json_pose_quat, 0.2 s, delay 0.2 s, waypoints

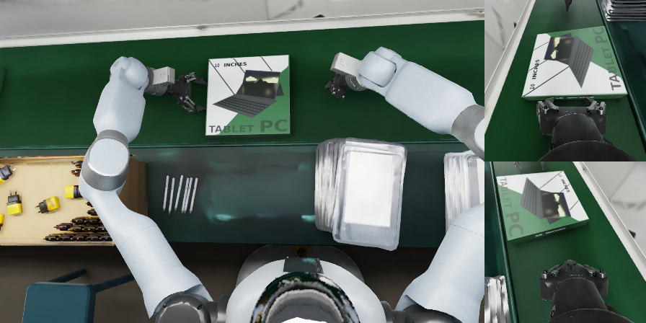R 636 -85 57, 26 35 -90, 93 -34 13, 0. L 632 309 27, 12 -52 -84, -99 -1 -14, 83. Camera 135 5 1192, 23 15 -96, 3 -99 -14
{"right": {"position": [0.636, -0.085, 0.057], "rotation": [0.070, -0.789, -0.572, -0.214], "gripper": 0.000}, "left": {"position": [0.632, 0.309, 0.027], "rotation": [0.142, 0.668, -0.690, 0.240], "gripper": 0.083}}

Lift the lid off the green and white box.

{"right": {"position": [0.637, -0.086, 0.059], "rotation": [0.073, -0.787, -0.575, -0.214]}, "left": {"position": [0.632, 0.311, 0.027], "rotation": [0.148, 0.667, -0.690, 0.238], "gripper": 0.082}}
